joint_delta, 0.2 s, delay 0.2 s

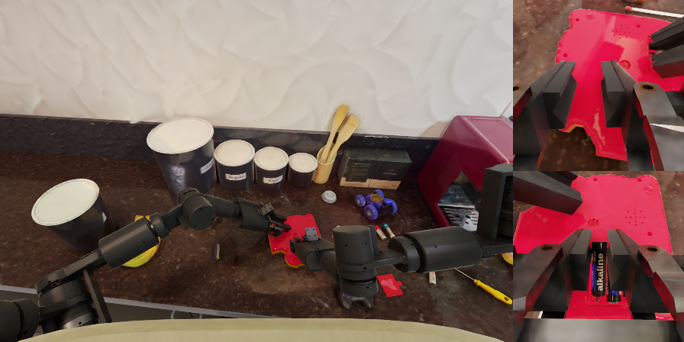R joints -27 83 -6 -102 18 87 91, 513 -135 52, 68 10 -73, 14 -99 0, 13. L joints -120 -100 146 -70 -37 47 22, 575 -88 47, 24 -73 -64, -95 -31 0, 22. Torso joints 209. Base. Camera 115 1 710, 73 0 -68, 0 -100 0

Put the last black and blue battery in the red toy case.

R499500497498497497504515 L491497505498507517488499 B500500500
